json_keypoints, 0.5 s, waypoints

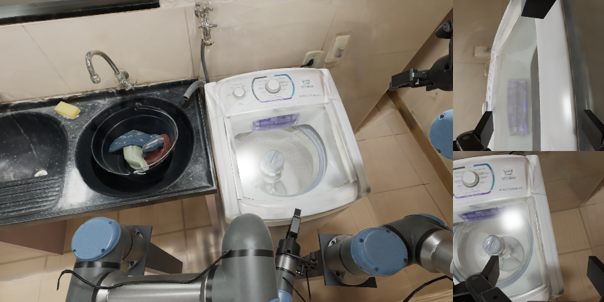R 367 -426 435, 49 2 -87, 3 -100 -1, 88. L 150 -228 -18, 93 -31 -18, -20 -4 -98, 88. Camera -109 15 925, 48 3 -87, 5 -100 -1
{"right": {"points": [308.4, -429.1, 540.1, 365.2, -372.5, 435.9, 368.9, -480.0, 435.0]}, "left": {"points": [38.0, -190.3, 3.8, 139.0, -229.9, -70.5, 161.0, -225.2, 34.7]}}

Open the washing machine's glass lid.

{"left": {"points": [52.9, -187.7, 1.1, 154.0, -227.2, -73.2, 175.9, -222.6, 32.0]}}
